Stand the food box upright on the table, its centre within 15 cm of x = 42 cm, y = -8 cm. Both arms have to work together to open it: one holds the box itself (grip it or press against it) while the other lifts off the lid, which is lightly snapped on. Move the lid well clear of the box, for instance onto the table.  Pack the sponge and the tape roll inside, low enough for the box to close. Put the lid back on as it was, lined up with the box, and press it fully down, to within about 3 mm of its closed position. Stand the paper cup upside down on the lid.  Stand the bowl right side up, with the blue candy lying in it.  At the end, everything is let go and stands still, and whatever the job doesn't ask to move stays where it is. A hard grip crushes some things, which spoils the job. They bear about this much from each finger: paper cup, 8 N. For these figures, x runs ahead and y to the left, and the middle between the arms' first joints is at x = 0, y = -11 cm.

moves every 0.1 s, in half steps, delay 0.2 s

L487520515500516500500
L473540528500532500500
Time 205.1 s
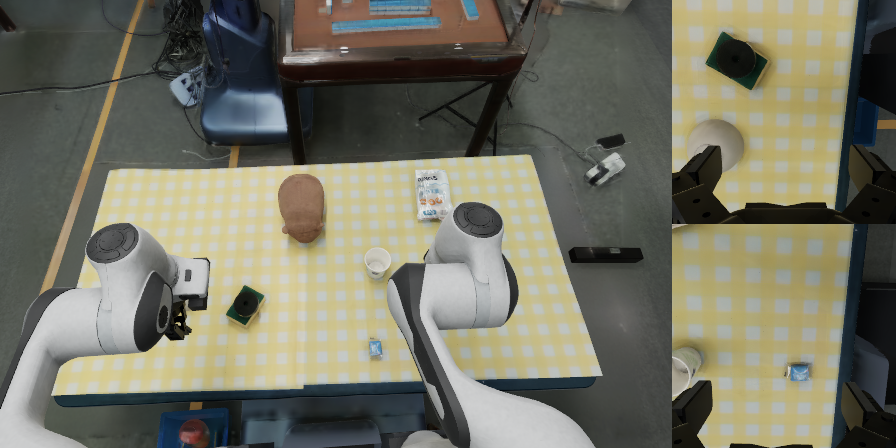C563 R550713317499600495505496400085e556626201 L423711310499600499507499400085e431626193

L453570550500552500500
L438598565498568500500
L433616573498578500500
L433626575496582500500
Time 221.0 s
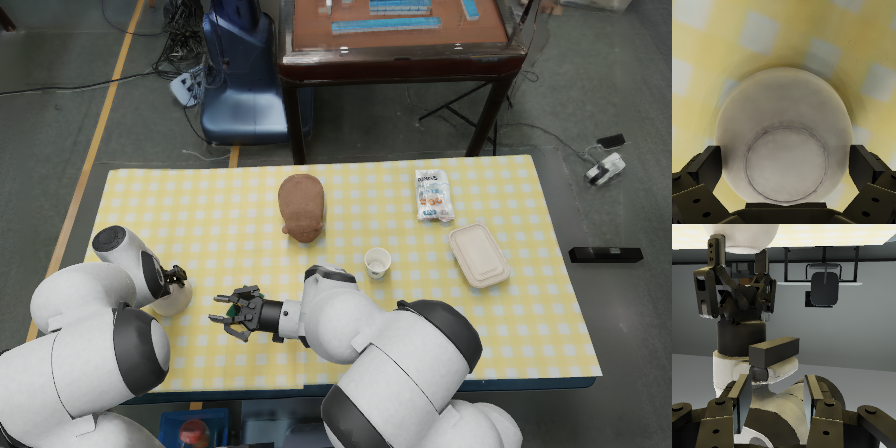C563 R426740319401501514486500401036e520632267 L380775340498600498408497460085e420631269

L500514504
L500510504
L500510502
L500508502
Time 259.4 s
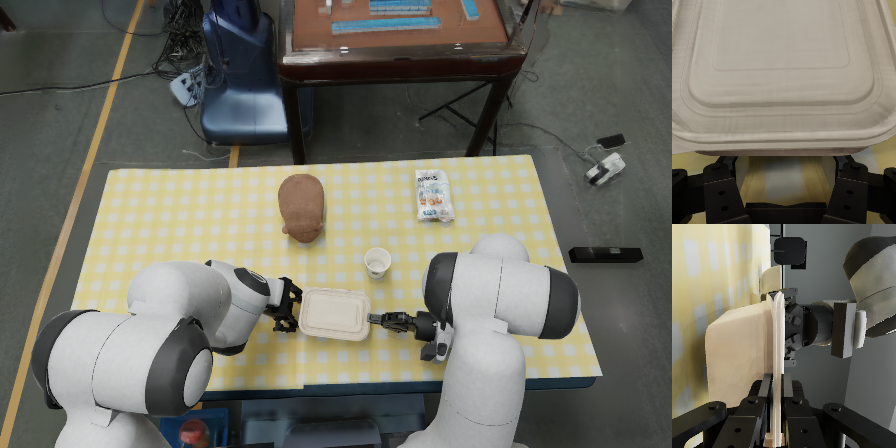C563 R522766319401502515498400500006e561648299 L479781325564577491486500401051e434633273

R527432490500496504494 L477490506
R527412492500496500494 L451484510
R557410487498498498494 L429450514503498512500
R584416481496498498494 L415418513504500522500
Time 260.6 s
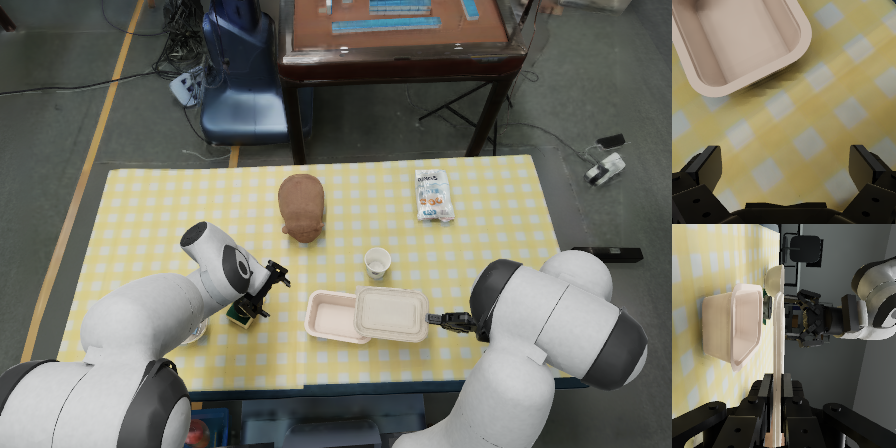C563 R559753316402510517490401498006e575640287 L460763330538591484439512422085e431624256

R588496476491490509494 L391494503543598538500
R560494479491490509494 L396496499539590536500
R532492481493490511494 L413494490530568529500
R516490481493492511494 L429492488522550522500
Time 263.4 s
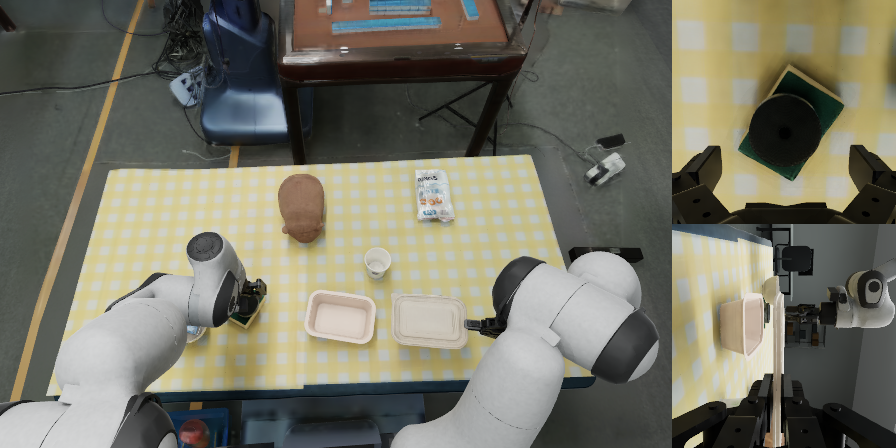C563 R579752312401507513493400501006e585648291 L437762331500600500400500492085e430621246

L501498506
L502498504
hold
hold
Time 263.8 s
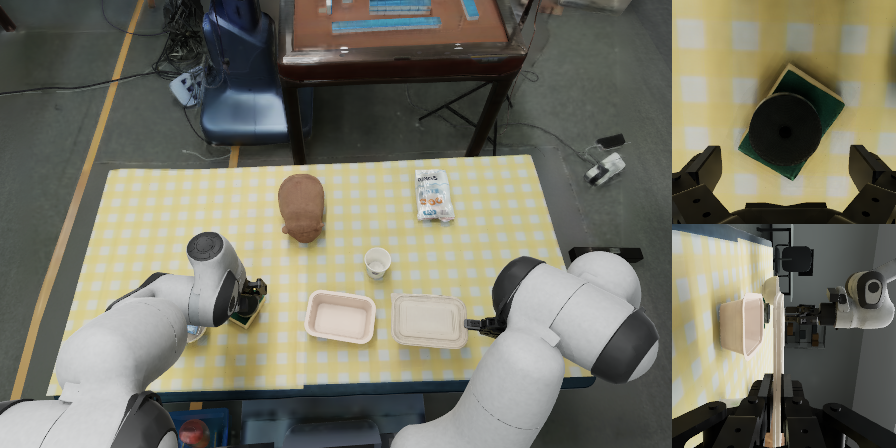C563 R579752312401507513493400501006e584648291 L437762332500600500400500492085e430621246

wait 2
L500528500500504500500
L498556502500508500500
L498578502500508500500
L496592500500506500500
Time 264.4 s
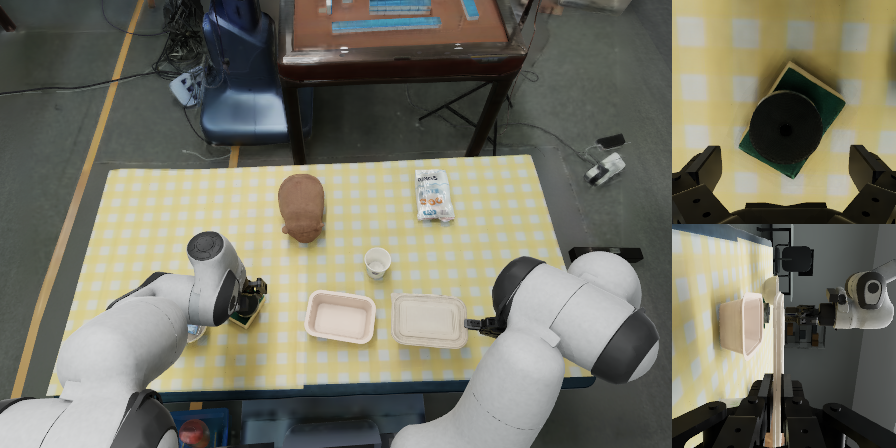C563 R579752312401507513493400501006e584648290 L437763332500600500400500493085e430622249

L496576498
L494556499
L492534501
L492518505
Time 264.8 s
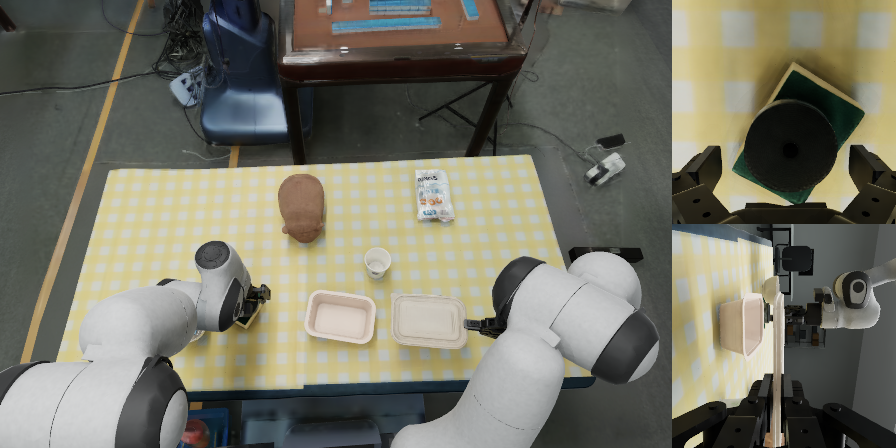C563 R579752312401507513493400501006e584648290 L438775331500600500400500495085e430625258

L489508507
L490502505
L490500505
L492498503
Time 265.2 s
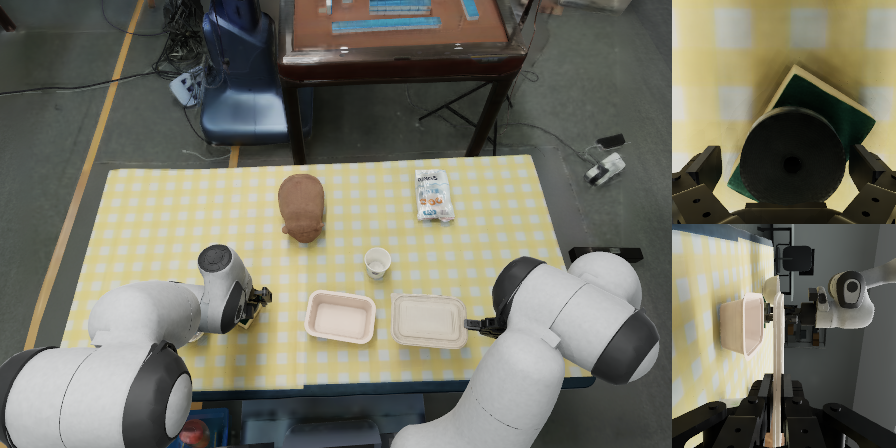C563 R579752312401507513493400501006e584648290 L438778332500600500400500495085e430626261

L492498503500502500460
L492498503500502500460
L492500501500502500460
L492500499500502500469
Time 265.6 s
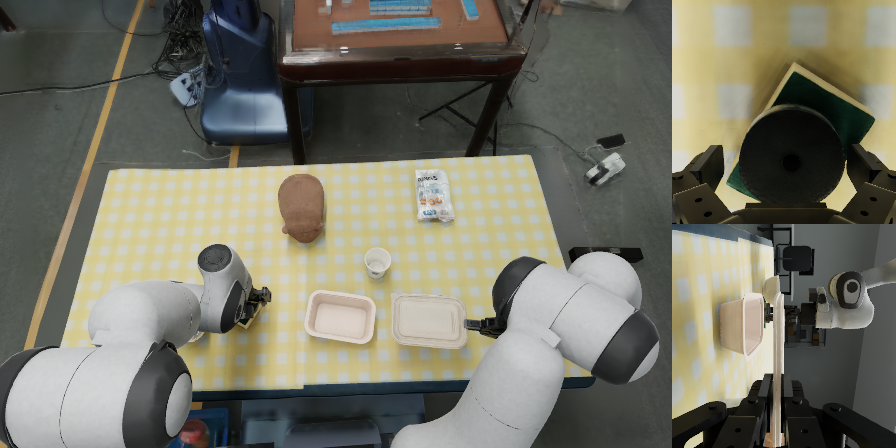C563 R579752312401507513493400501006e584648290 L437778332500600500400500495073e430626261

L494500499500502500478
L496500500500502500479
L496470498500502500479
L498438496
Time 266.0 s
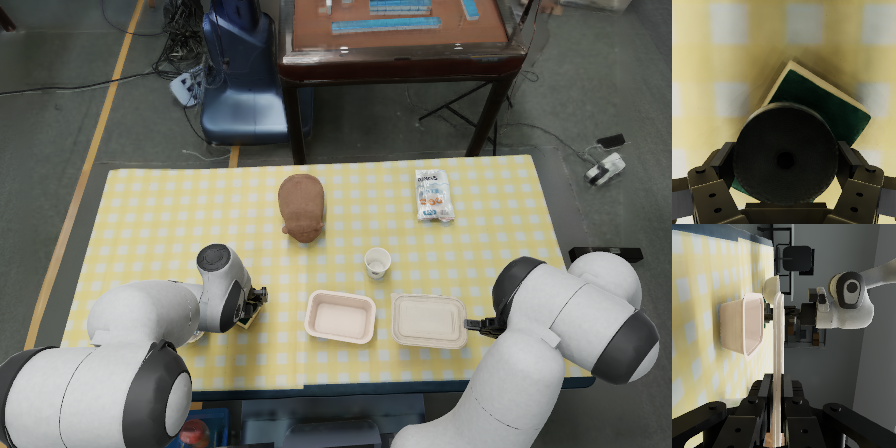C563 R579752312401507513493400501006e584648290 L437778332500600500400500495064e430626261

L523398490
L548366482
L597380472
L636408464
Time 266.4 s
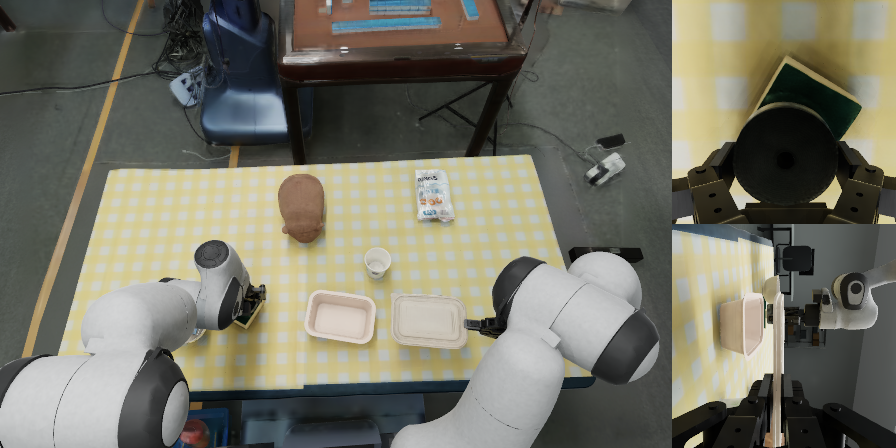C563 R579752312401507513493400501006e584648290 L437770333499600500400499497064e431624256

L665446454498494498490
L677476449496492498490
L675492449494492497490
L669496454494492497490
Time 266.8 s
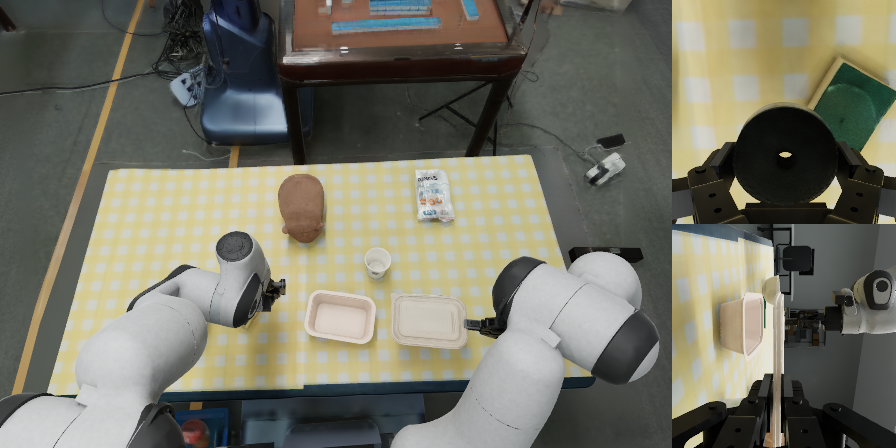C563 R579752312401507513493400501006e584648290 L458760331499600503400499499063e434621246

L666498462494492499490
L667500468494492499490
L657504471494492499490
L645508476494494501490
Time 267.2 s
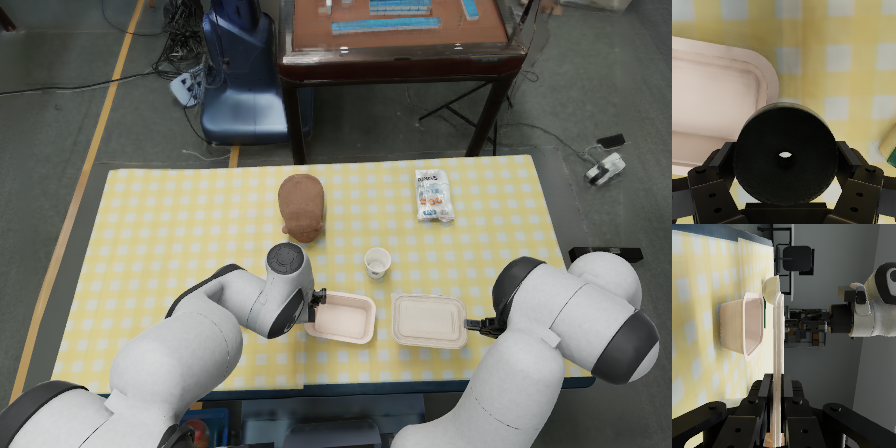C563 R579752312401507513493400501006e584648290 L482759325500600503400501498063e439622246

L602522483494494501490
L563532487494494503490
L529528492494494503490
L512520495496494504490
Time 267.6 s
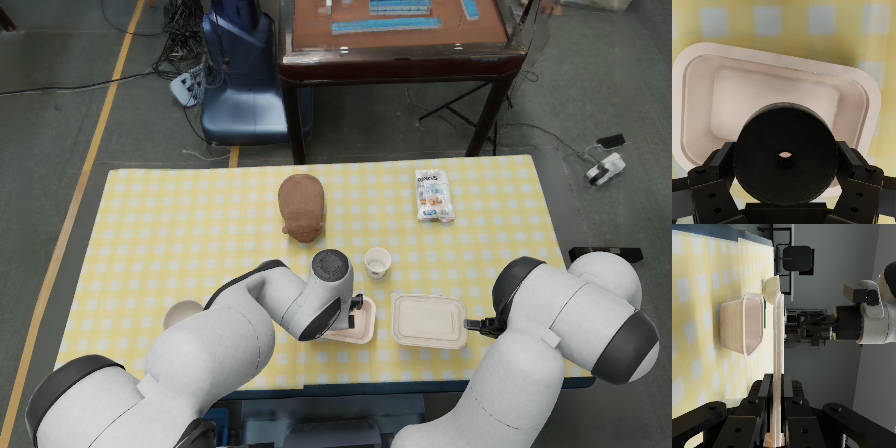C563 R579752312401507513493400501006e584648290 L500761323501600502400501498063e443623251

L508508497498494502490
L506500499498494502490
L506496499
L506496497
